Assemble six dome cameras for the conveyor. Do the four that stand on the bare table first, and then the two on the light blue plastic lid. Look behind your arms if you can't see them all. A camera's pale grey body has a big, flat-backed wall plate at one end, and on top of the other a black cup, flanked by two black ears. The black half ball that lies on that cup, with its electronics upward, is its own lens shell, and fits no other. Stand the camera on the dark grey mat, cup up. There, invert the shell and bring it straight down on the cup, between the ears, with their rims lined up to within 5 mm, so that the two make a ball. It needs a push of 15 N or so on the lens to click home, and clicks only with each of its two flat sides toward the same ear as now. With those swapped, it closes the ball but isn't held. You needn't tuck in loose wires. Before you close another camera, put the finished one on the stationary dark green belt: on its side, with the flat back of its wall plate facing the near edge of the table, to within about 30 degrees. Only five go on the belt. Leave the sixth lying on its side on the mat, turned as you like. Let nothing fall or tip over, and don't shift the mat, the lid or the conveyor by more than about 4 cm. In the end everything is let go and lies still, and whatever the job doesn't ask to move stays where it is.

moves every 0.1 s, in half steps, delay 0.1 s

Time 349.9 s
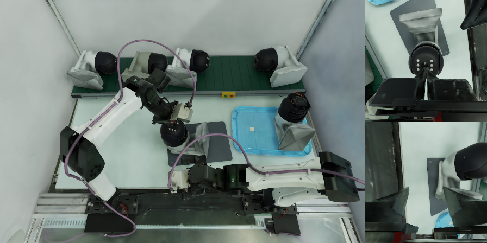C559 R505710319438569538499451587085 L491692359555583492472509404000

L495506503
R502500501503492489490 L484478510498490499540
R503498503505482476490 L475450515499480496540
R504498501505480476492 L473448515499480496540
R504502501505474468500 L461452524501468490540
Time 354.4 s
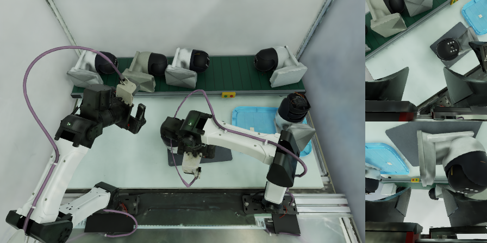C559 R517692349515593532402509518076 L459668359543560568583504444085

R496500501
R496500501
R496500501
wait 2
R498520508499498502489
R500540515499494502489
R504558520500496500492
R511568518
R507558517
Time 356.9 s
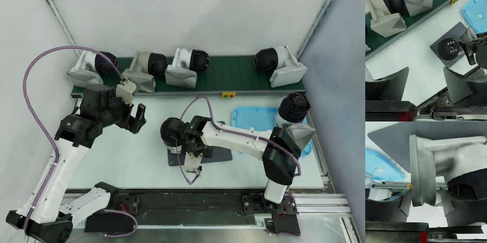C559 R518708355513593534402508516065 L459668359543560568583504444085

R507508496
hold
hold
hold
hold
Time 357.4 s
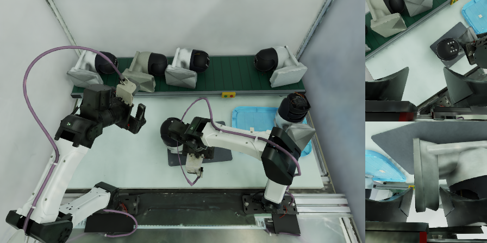C559 R519709355514593533402509516065 L459668359543560568583504444085

R498500499500500500460
R498500499500500500460
R498500499500500500460
R500500500500500500460
R501500498500500500460
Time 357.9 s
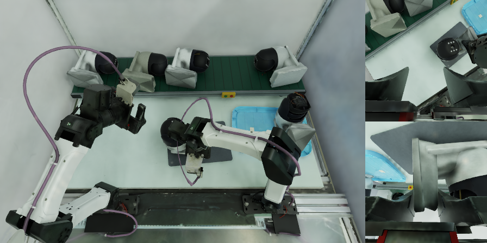C559 R519709355514593533402509516042 L459668359543560567583504444085

R501500498500500500460
R506478495
R509456490
R514434489499502502490
R519414487499502504490
R520404502495512517490
R520400518494522534490
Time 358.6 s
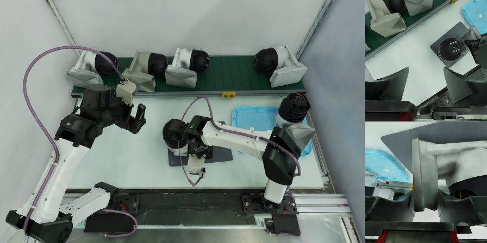C559 R522708352519594528402515516042 L459668359543560567583504444085

R513402539496534549490
R511408547497538558490
R503416545497538560490
R496424541494538561490
R491424543494538561490
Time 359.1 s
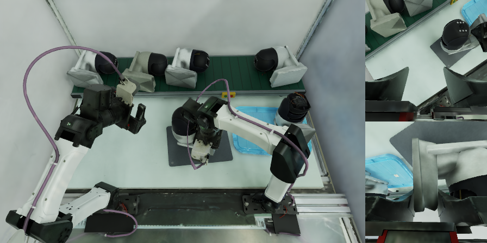C559 R529702358509599514406503535042 L460668359543560567583504444085

R488418547496540563490
R489414551498540564490
R489412551498540564490
R488410553499538565490
R488406555499536566490
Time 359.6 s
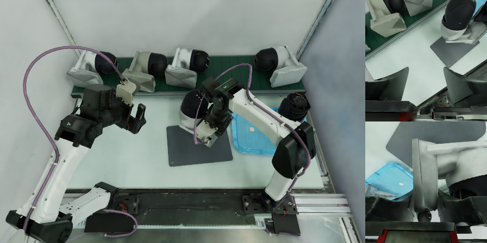C559 R535697366488599504420488559042 L460668359543560567583504444085

R489402559499534566490
R489396564498534568490
R488394569500532569490
R488396569498530568490
R489398570498528568490
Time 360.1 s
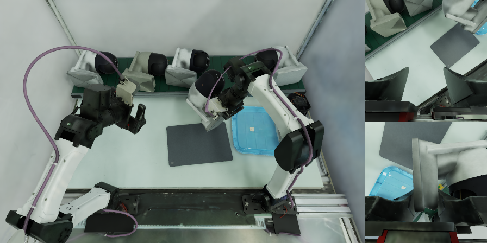C559 R542688376462593504445474579042 L460668359543560567583504444085

R489396570498528568490
R489396572500528569490
R488398574500528569490
R485408579500528569490
R485414583500526569490
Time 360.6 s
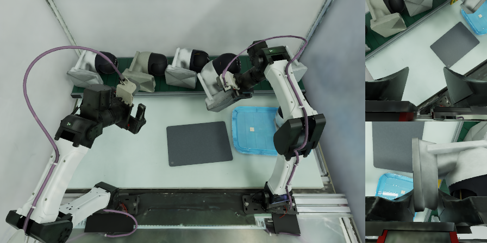C559 R549681388441581508474472593042 L460668359543560567583504444085

R483430591501526567490
R483438597501526565490
R476436579508516557490
R473442584512514552490
R472446588517512549490
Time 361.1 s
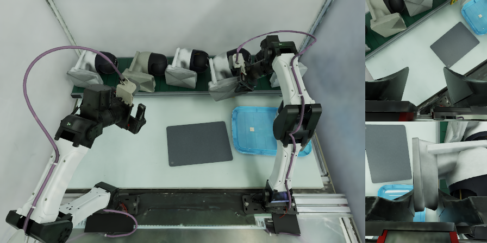C559 R554685401427568512503485599042 L460668359543560567583504444085

R473450598516514551490
R471442581522508544490
R479448585523508542490
R480448588523508540490
R479450598522508544490
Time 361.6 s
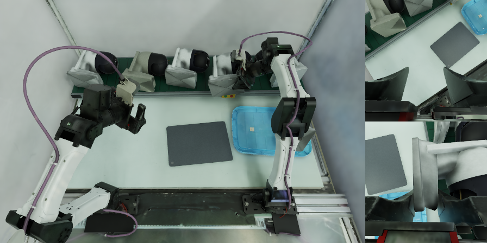C559 R555693412422560516518496598042 L460668359543560567583504444085

R479448592523506540490
R480446586524506539490
R480434573525504535490
R477420570530502534490
R477418568532500533490
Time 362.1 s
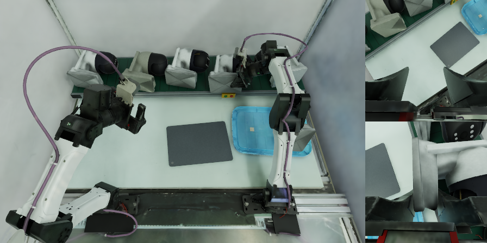C559 R556702422418554521529507595042 L460668359543560567583504444085

R478424560533496531490
R481424555531496528490
R483428551532496524490
R484430547531496522490
R484432545530494519490
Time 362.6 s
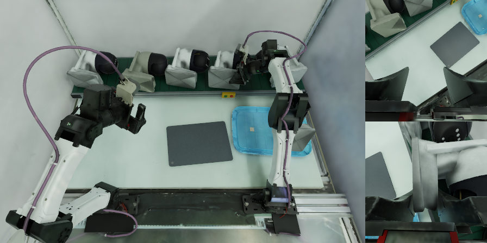C559 R555702428416548525533510594041 L460668359543560567583504444085

R485436543530494519490
R485436542530494519490
R484434531528492517490
R483434528529492515490
R484434526531490514490
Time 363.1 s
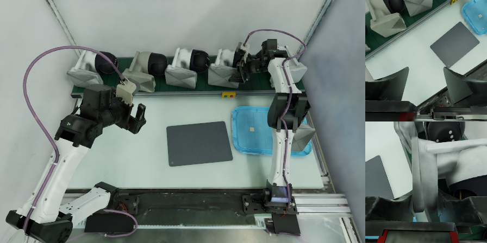C559 R555703431415545526535512593041 L460668359543560567583504444085

R484434525531490514490
R484434525531492514490
R484434525530492513490
R484436520528490512490
R486440512524490511490
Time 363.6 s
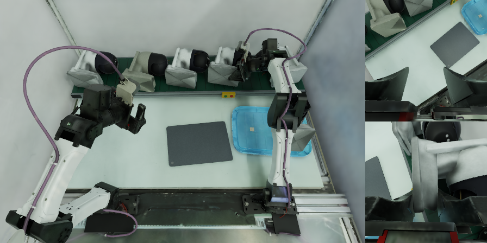C559 R555702433414543528535509593041 L460668359543560567583504444085

R488452507518492510490
R491474502511494505490
R497492497
R499498496
R501500496
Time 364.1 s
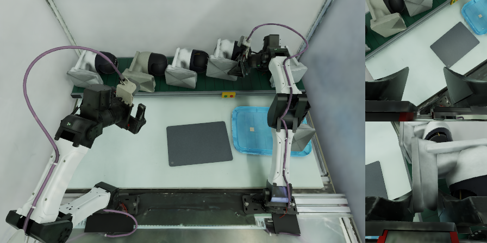C559 R554695435411536529531502595041 L460668359543560567583504444085

R501500496
R503500497
R503500497
R501500496
hold
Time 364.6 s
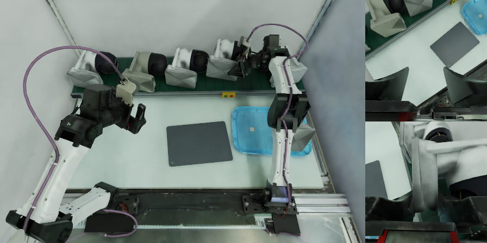C559 R554695435411536528531501595041 L460668359543560567583504444085

hold
hold
R502514499497500497490
R502528501495500496490
R502528501495500496490
R503536503495502496490
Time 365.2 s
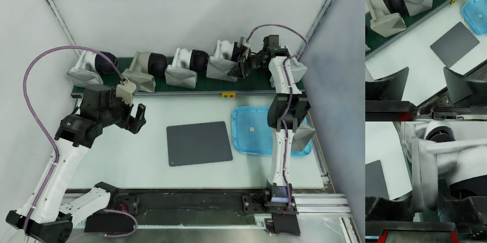C559 R554696434411537528531502595041 L460668359543560567583504444085

R505544506495502496490
R504550507495502496490
R504548507495502496490
R503548509
R503550509
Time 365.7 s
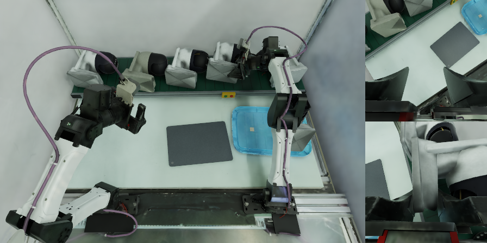C559 R554697433411537527530504595041 L460668359543560567583504444085

R503554509
R504554507
R505544510
R505534510
R505526510
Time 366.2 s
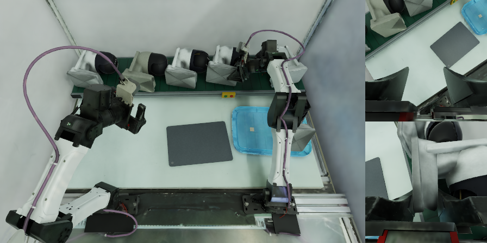C559 R553702433411538526530506595041 L460668359543560567583504444085

R503524509
R503526509
R504526507
R505524506
R505524506
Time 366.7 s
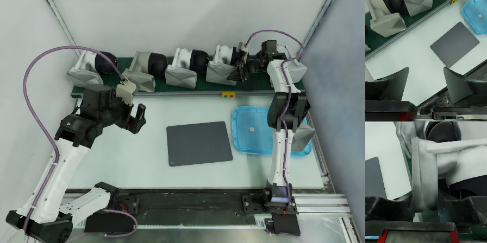C559 R554703434411537527530504595041 L460668359543560567583504444085

R503518503
R501514502
R501512502
R500512500
R500510500
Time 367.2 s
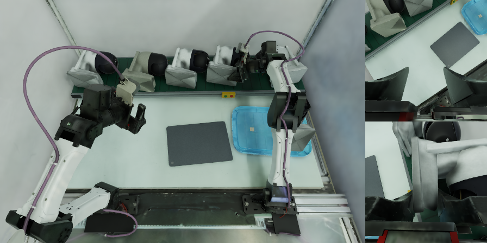C559 R554704434412539528531503595041 L460668359543560567583504444085

R500508500
hold
hold
hold
R498498499500500500529
R498498499500500500529
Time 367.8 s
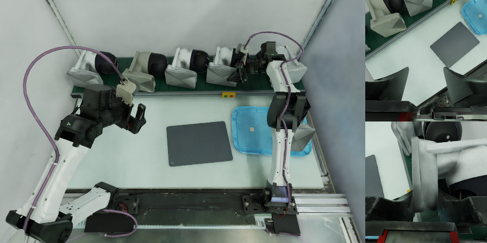C559 R554705434412539527531504595041 L460668359543560567583504444085

R500498500500500500528
R500504492491500502500
R500506485487502500500
R500508485487502500500
R499516483485502502500
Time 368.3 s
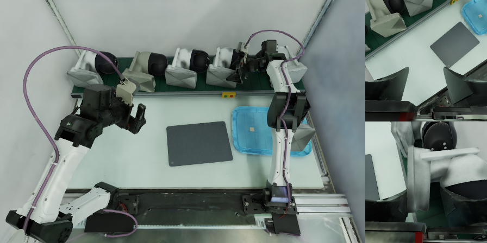C559 R554703436412537529530497595069 L460668359543560567583504444085

R521500471485502500500
R541482460487502500500
R557464450492502500500
R557452457
R559432455502502501506
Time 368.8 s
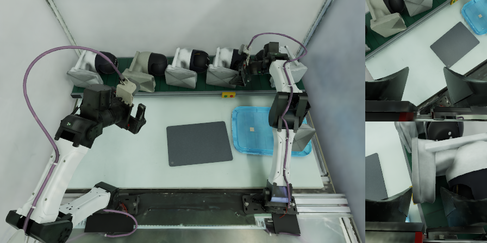C559 R558705432412540526531506595069 L460668359543560567583504444085

R555418450504500501506
R555414443504500501505
R539422453
R533428452496512499500
R527432452487524500500
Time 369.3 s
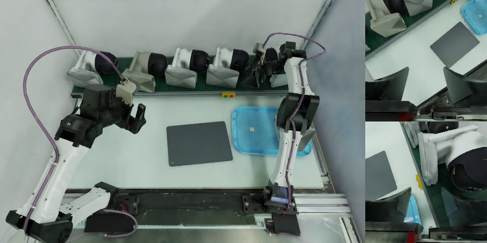C559 R570697424413540528534509594075 L460668359543560567583504444085

R524438447477536499500
R528442456474544496500
R531452467471548493500
R540466472467552492500
R543478473464554493500
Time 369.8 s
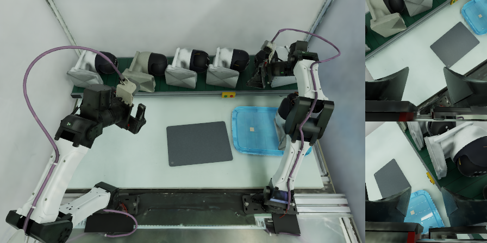C559 R572687413418543537549524584075 L460668359543560567583504444085

R543482469462556493500
R544480465462556493500
R544476465464556493500
R543476463464556493500
R544480459464558493500
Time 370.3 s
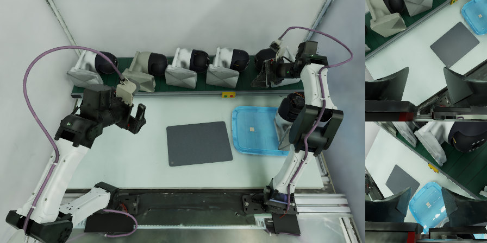C559 R578682406430554547570540559075 L460668359543560567583504444085

R543486454462558495500
R543490448462560495500
R543492446461560497500
R544496444461560497500
R544496444463562497500
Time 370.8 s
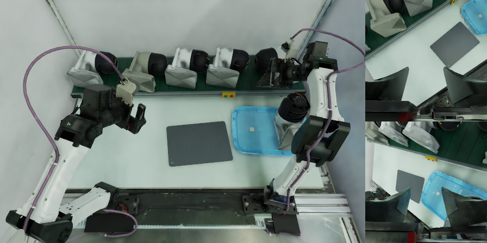C559 R583678398445564553583548528075 L460668359543560567583504444085

R544500442463562497500
R544504438463562497500
R546502439466562496500
R546506439466564496500
R546508437466564496500
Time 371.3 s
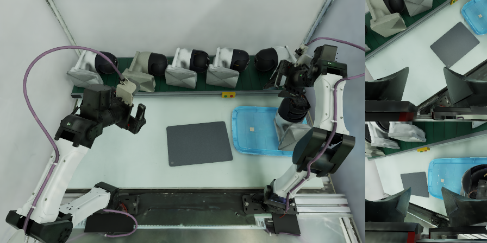C559 R588676388461574555585552491075 L460668359543560567583504444085

R546510439466564496500
R546514439466564494500
R547518441468564495500
R546520443469564493500
R550524446469566493500
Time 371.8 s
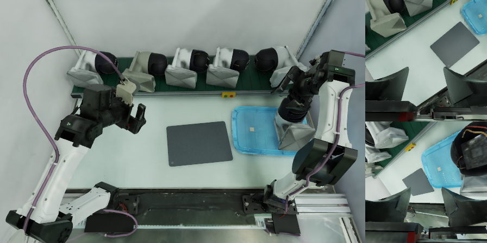C559 R593676377477583551576548456075 L460668359543560567583504444085

R550524450469566493500
R552530451469566491500
R554532453469566491500
R554536453470566489500
R553536455470566489500
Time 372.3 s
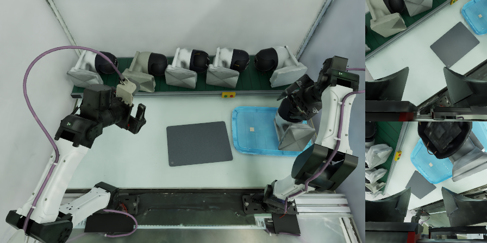C559 R599679370492591541556538426075 L460668359543560567583504444085

R555538456468566488500
R554538458469566486500
R554538460470562487500
R551540463470556487500
R546538466474550488500
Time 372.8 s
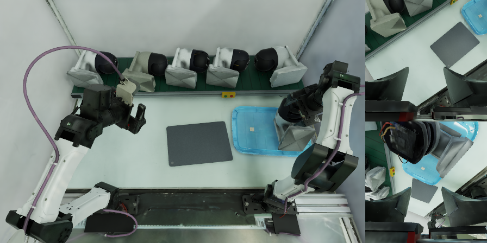C559 R604683364504596528529526408075 L460668359543560567583504444085

R540532472479538487500
R537532475478532489500
R536532477480528490500
R537532475478530489500
R537534475478530489500
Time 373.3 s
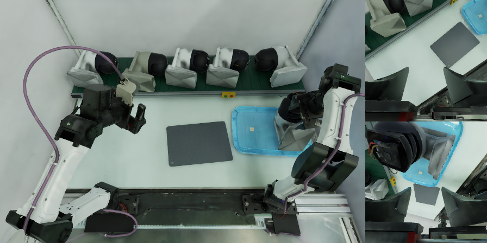C559 R607685361509598520512519403075 L460668359543560567583504444085

R535534475476530489500
R532532476478524489500
R529528480483518489500
R529524481484514489500
R526522483486510490500
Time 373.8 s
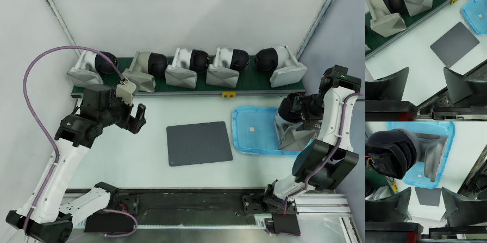C559 R609687360511598515502514401075 L460668359543560567583504444085

R525520485486508490500
R524520484486508490500
R521518485488506490500
R516514488490504493500
R512508493493502494500
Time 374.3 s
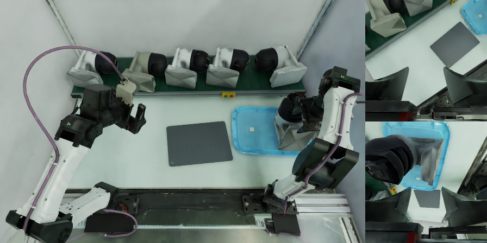C559 R611689358514599510499510401075 L460668359543560567583504444085

R507502498
hold
hold
R498498501
R498498501
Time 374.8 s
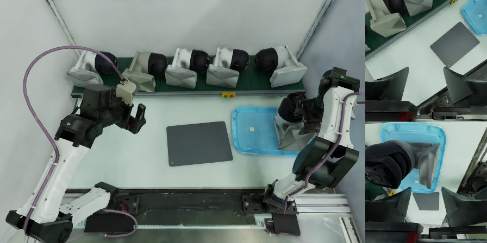C559 R612690357516598507498508400075 L460668359543560567583504444085

R498498501
R498498501
R498498501
R498498501
R498498501
R498498501
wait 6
R507510504502504501492
R515524507502506501492
R519544508502506501484
R521562506502506501489
R520570508502504499493
R520572510
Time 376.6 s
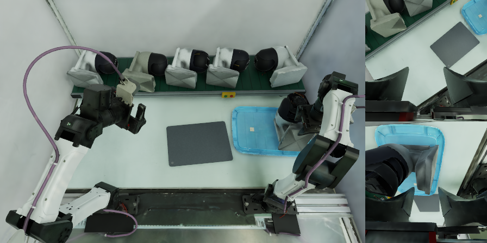C559 R614696356515599505496506400058 L460668359543560567583504444086

R517548513507500498500
R514526515507500496500
R512506514507498496500
R509504511505498497500
R506504508
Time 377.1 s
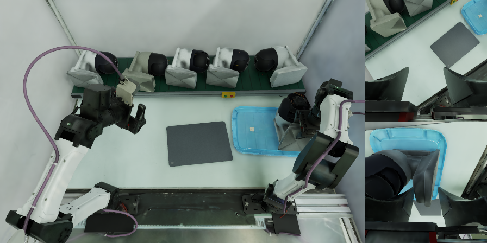C559 R615703357516599506494507400058 L460668359543560567583504444086

R505504506
R503504503
R502504501
R500504500500500500460
R500504500500500500460
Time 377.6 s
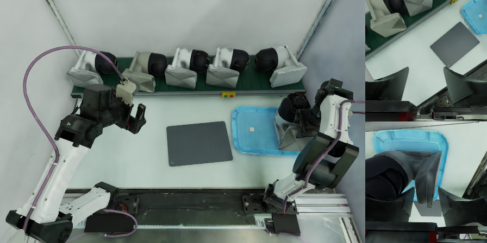C559 R616703358516598507495508400053 L460668359543560567583504444086

R500502500500500500460
R500502500500500500460
R500502500500500500460
R500502500500500500460
R500480500
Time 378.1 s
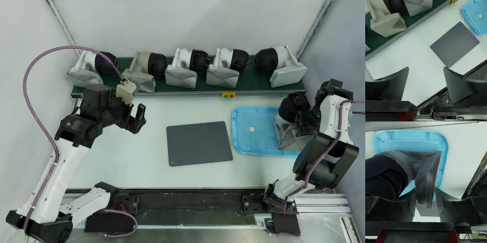C559 R616703358516598507495508400042 L460668359543560567583504444086

R500458500
R498438499
R498418501502498501490
R481408507507482498490
R463406512512468495490
R442420512511456497490
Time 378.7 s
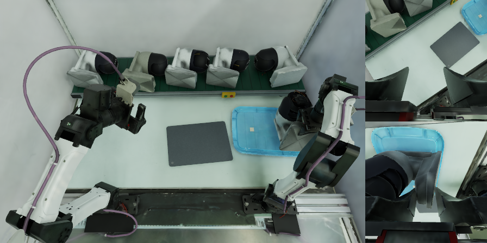C559 R615697356515599504497504400042 L460668359543560567583504444086

R424430511511446497490
R418430509513442498490
R420426509518440497490
R422422510521440498490
R422422510523440499490
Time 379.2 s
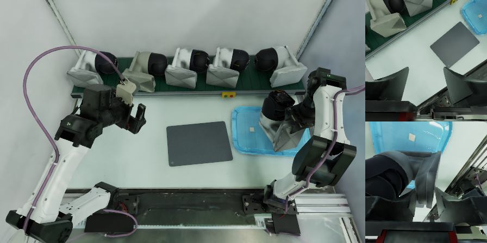C559 R603692356512599504529501404042 L460668359543560567583504444086

R418426509523442501490
R417430506522442502490
R415432504522442504490
R413432503522440504490
R412432501521440506490
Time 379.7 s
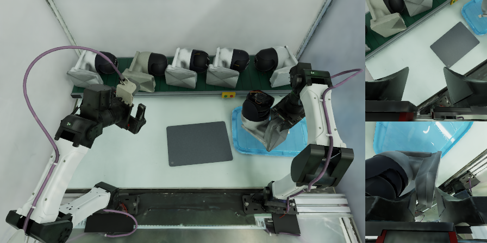C559 R589688357508599510561503421042 L460668359543560567583504444086

R408432500521440506490
R407434497520442508490
R407436495520442510490
R406440493519442512490
R406444493517442511490
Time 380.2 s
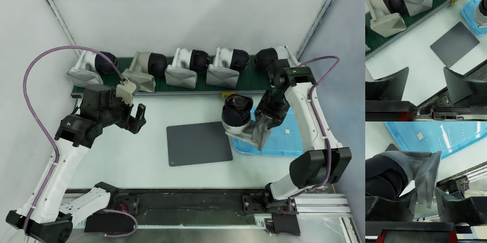C559 R574683356503599514586505449042 L460668359543560567583504444086

R400452493515442513490
R395458494515440513490
R392472499511442512490
R389482500509444511490
R412482507509458513490
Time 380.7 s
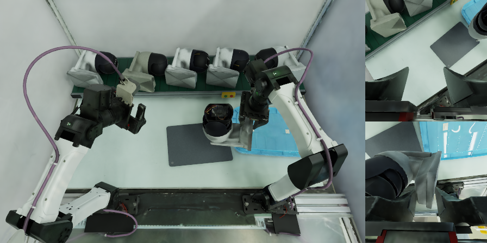C559 R558681353497599515598506483042 L460668359543560567583504444086

R411488511511464514490
R408490514512466514490
R401494516512464514490
R391502515511462512490
R392506518511464514490
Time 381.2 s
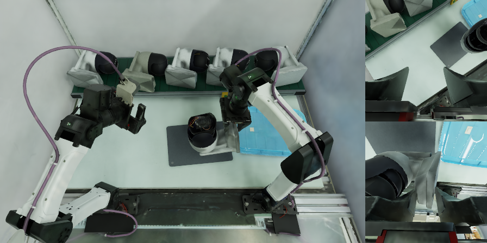C559 R544686352494599511600505508042 L460668359543560567583504444086

R396506519511466514490
R409498517511472514490
R422496516510478516490
R433494513510482516490
R440492511510484516490
